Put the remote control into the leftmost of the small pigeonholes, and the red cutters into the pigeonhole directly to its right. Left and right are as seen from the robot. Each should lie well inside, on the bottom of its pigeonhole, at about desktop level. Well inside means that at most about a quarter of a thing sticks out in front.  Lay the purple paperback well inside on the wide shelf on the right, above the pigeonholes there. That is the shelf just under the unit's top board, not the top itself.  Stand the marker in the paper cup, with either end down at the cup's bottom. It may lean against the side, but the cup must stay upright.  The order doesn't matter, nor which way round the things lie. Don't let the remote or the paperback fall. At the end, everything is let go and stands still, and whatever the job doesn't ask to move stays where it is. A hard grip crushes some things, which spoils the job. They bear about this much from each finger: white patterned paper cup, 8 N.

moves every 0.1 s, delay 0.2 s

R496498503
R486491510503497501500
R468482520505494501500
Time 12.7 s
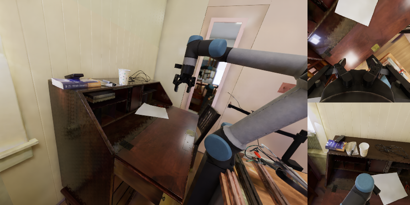C519 R553534415500600500593500536085

R445471531509491503500
R418462540512487504500
R390456545516484506500
R407465536513487505500
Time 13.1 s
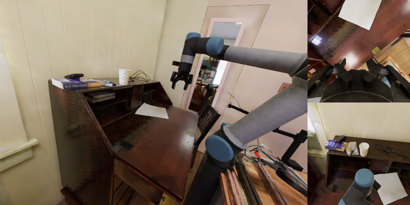C519 R546530419499600504592499539085

R385465533515486506500
R363467526516484508500
R386475518513487507500
R362476510514485509500
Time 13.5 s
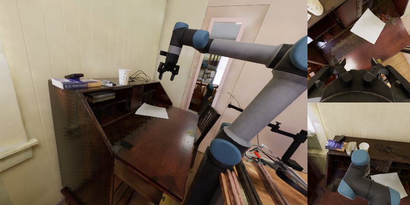C519 R522520429493599515587498550085

R396485503510489507500
R371487493512487509500
R349491478514485511500
R374495478511487509500
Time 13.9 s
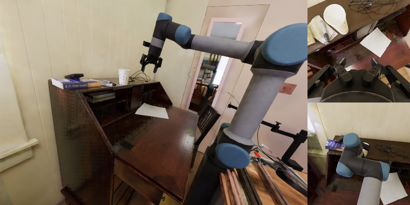C519 R489513433483595526580497560085

R358499462512486511500
R396502467508490509500
R383507452509489511500
R377512438509488512500
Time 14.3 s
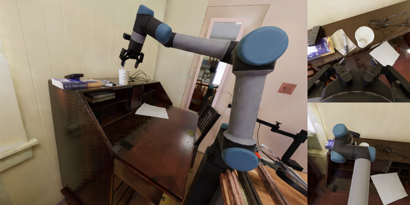C519 R460511429473591533573497568085

R401512447507490510500
R400516438507490510500
R408518435507490510500
R418519436506491509500
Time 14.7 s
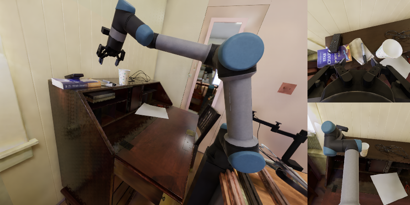C519 R433513417462585536567499574085

R435517445505493507500
R456513461503495505500
R474510476502497503500
R486507487
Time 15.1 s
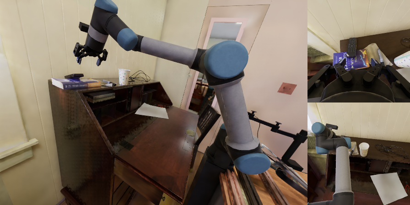C519 R413516403453580537561500579085

R493505493
R497504497
R498504498
R499504499
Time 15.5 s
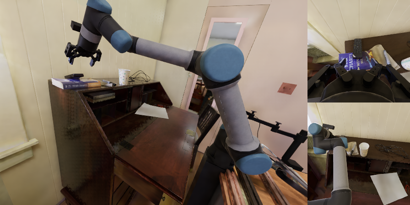C519 R409517399450578537560500580085

R499503499
hold
hold
hold
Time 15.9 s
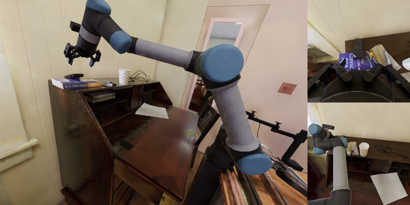C519 R408518398450578537560500580085

hold
hold
R498504503499500500489
R495509504499500500489
R492514506499500500489
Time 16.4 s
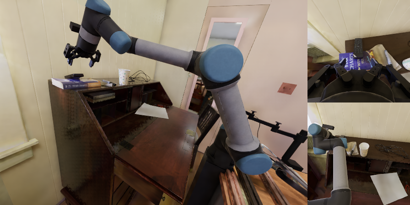C519 R408518398451579537560500580085

R490517508
R488518509
R488519510
R487519510
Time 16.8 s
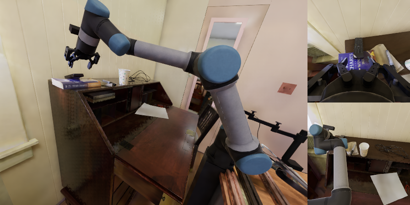C519 R406522399451579537560500580074

R487520510
R487520510
R488519510
R489517510
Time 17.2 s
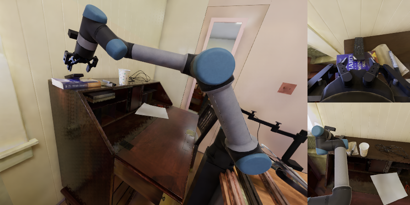C519 R403526401451579537560500580074

R490515509
R492513509
R493511508
R495508506
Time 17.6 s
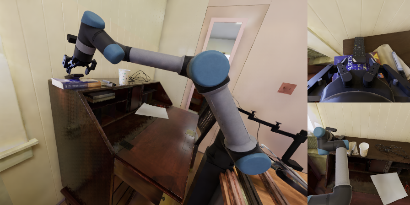C519 R401530402451579537560500580074

R497505505
R498502504501501500460
R499501503501501500460
R499500503500501500460
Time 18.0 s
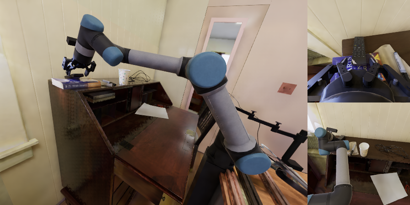C519 R400532403451579537560500580074

R499500502
R500500501500500500460
R500500501500500500460
R500500501500500500460
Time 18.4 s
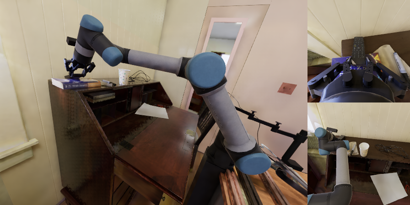C519 R400532404451579537560500580046

R500500501500500500460
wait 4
R509483499
R517465498
R533455492502493504490
R546448486504486508490
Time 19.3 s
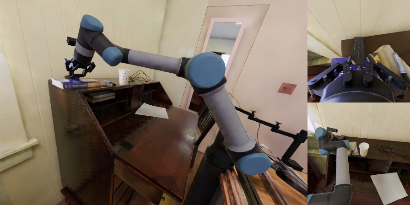C519 R400532404451579537561500580047

R556447481506479513490
R562447478507474515490
R566447475508472517490
R568448474508471518490
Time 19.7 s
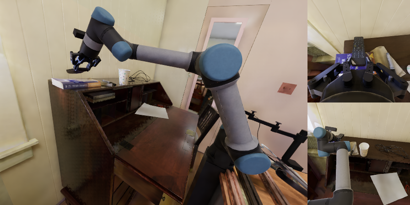C519 R410520401442574533550501586047

R553459480507478514490
R538471485505485510490
R523482491503492506490
R513489495502496503490
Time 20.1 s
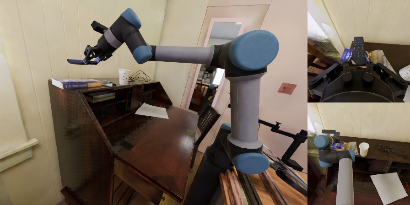C519 R423511396428566524532501595047

R507492497
R504494498
R503495499
R502497499
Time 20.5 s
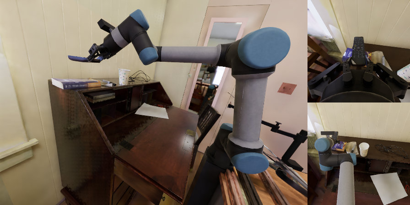C519 R427508395425563521527500596047

hold
hold
hold
hold
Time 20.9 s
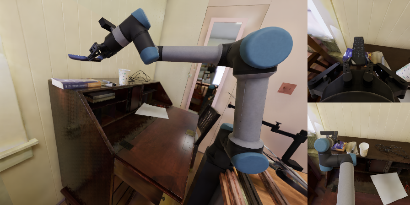C519 R428507394425562521527500596047

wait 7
R502504498
R510511493
R523521485
R539533475500501501490
R556544467
R572554461
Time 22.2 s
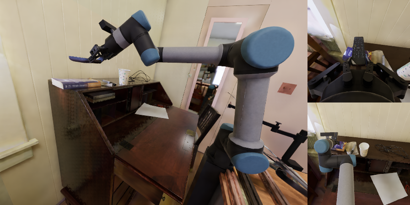C519 R429510393425563521527500596047

R585561457500502501490
R594565457
R597565459500502501490
R594560464
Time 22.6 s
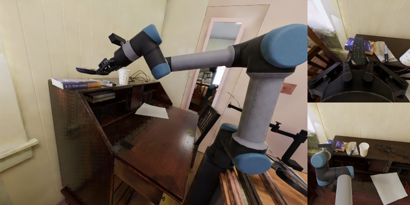C519 R447524383425562522529500596047

R583552470500502501490
R565538478
R544525486
R527513492
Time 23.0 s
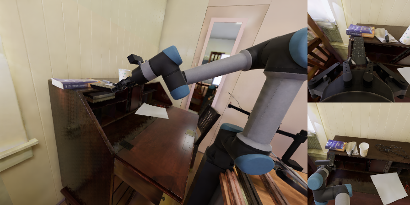C519 R468539375425562523530500595047

R515506496
R508502498
R505500499
R503499499
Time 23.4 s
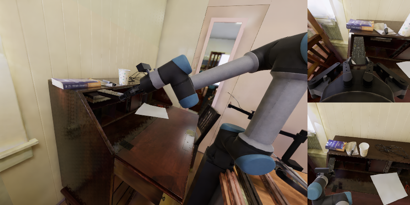C519 R474542373425562524531500595047

R502498499
R501498500
hold
hold
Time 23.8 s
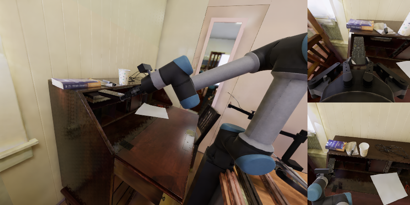C519 R475542372425562524531500595047

hold
R497506501
R490521504500499500490
R482542508500498500490
R475566512500496500490
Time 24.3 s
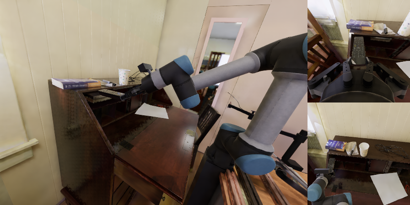C519 R475542372425561524531500595047

R473586516501495501490
R475598518501495501490
R481601518501495501490
R488592517501495500490
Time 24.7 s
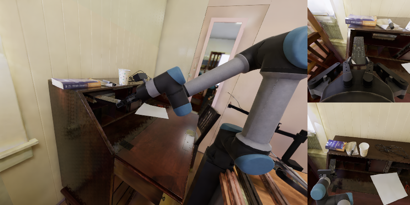C519 R470555375424561522528501596047

R494574513500496500490
R497551509
R499532506
R500518504
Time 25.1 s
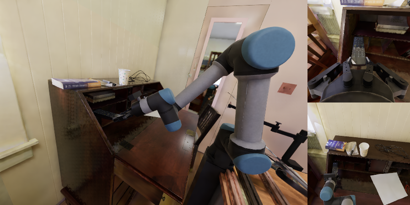C519 R466577379422560519524500597047

R500511503
R500507502
R500505501
R500503501
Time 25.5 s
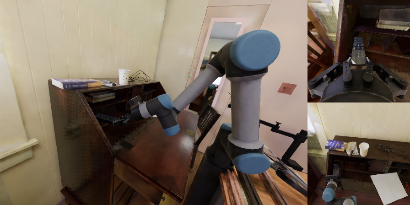C519 R466581379422560518523500597047

hold
hold
hold
hold
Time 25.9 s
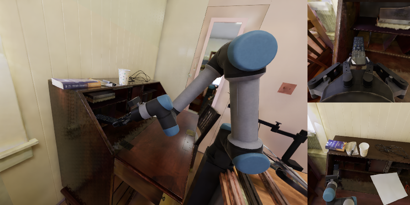C519 R466582380422560518523500597047

hold
hold
hold
R500498500
R500498500
R500498500
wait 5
R498506500
R496511501
R494517501
R492521502
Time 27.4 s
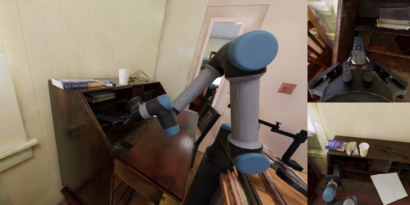C519 R466582380422560518523500597047

R492524502501500501490
R492523502
R492523502
R492524502
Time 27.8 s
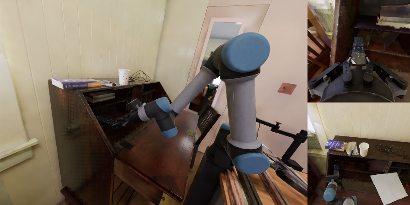C519 R464586380422560519523500597047

R492525502
R491525502
R491526502
R492524502
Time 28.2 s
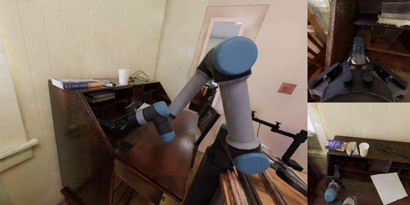C519 R462591381421559519523500597047

R488519503
R485513504
R481509506
R478506507
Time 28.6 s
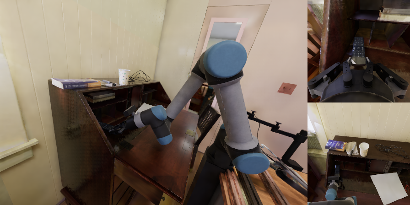C519 R460596381421559519523500597047

R477506508
R476505508
R476505508
R481505507
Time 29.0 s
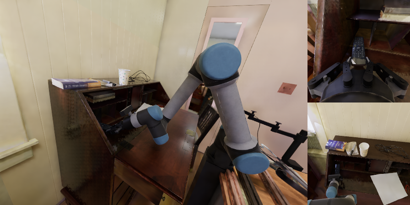C519 R455597383421559519523500597047

R481505507
R481505507
R479505508
R477506508
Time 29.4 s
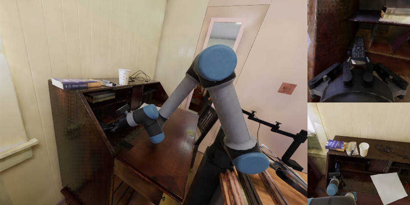C519 R450597384421559519523500597047

R476506508
R476506508
R476506509
R481505507
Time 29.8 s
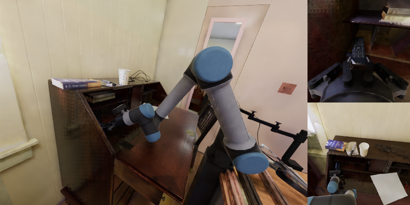C519 R445597386421559519523500597047

R481505507
R481505507
R479505508
R478506508
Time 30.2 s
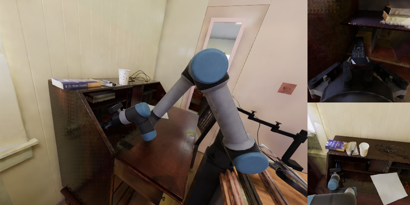C519 R440597388421559519523500597047

R477506509
R476506509
R476506509
R481506507
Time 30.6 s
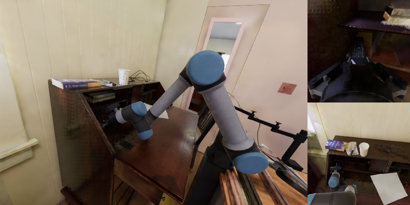C519 R435598389421559519523500597047

R482508507
R483511506
R486511505
R490512504
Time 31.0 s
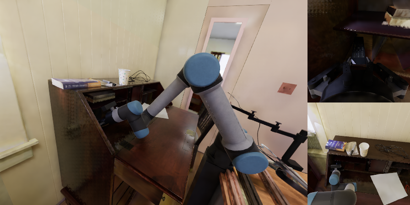C519 R430598391421559519523500597047

R493511503
R495511502
R497509502
R498508502
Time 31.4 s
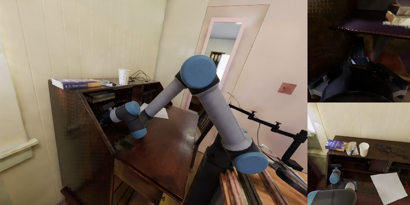C519 R428600392421559519523500597047

R499506501500500500514
R499505501500500500507
R499504501500500500507
R500503501500500500507
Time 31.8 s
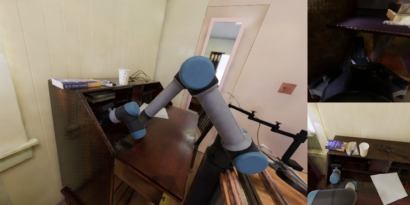C519 R427601392421559519523500597047

hold
hold
hold
hold
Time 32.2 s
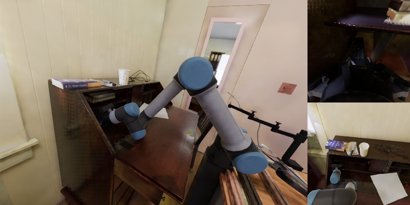C519 R427602392421559519523500597053

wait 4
R518486495
R535473491
R551461484508499499500
R562452477516497497500
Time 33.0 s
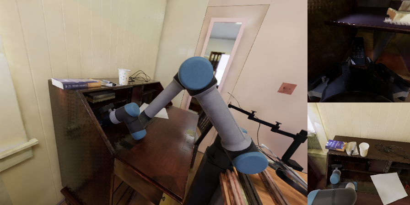C519 R428602392422559519523500597053

R567449472524496496500
R553459476521496496500
R554458475524496496500
R556457473525496496500
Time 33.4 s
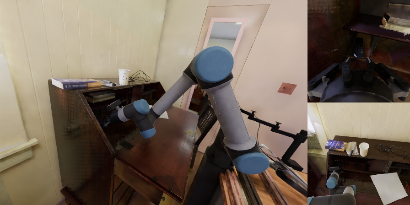C519 R443591387423558525521486597053

R561453470529495495500
R566450468531494495500
R552460474525496496500
R554459474525495496500
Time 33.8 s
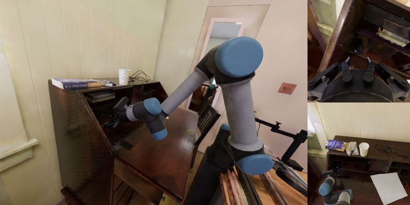C519 R455582381424556533517468593053

R556457473526496495500
R561453470529495495500
R566450468531495494500
R552460475525496496500
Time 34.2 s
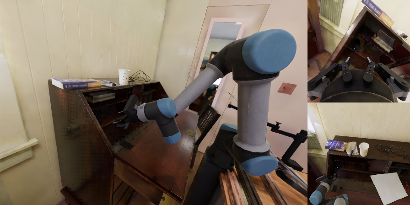C519 R468573375425551542512448584053

R554459474525496495500
R539470481518497497500
R527479486513498498500
R516487492507498499500
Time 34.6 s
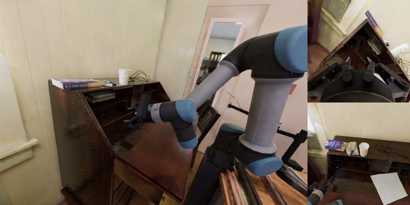C519 R483562368425543551506428569053

R508492495504499500500
R504495497
R502496498
R501497499
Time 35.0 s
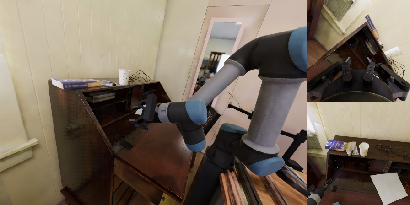C519 R487559366425541553504424565053

R501498499
hold
hold
hold
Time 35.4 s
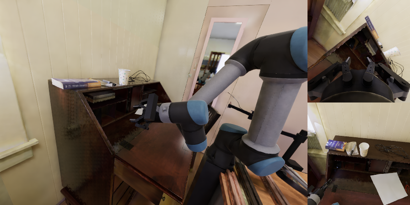C519 R487558366425540553504423564053

hold
R495500500
R482495499503499499500
R464489498507498499500
R441482497512496498500
R421476497517495497500
R403472496521494496500
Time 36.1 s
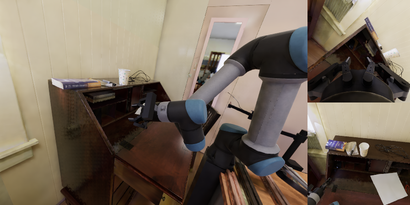C519 R482556365424538553503421562053

R391469496524494496500
R384469497527495495500
R383470498528496495500
R387472499528497494500
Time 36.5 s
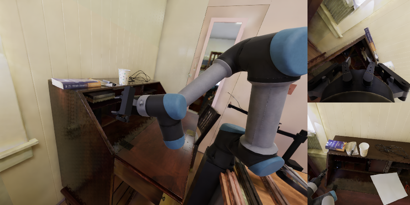C519 R463549364423532555499413549053

R395476499527498494500
R406481500526498494500
R420485501523499495500
R435490502519500495500
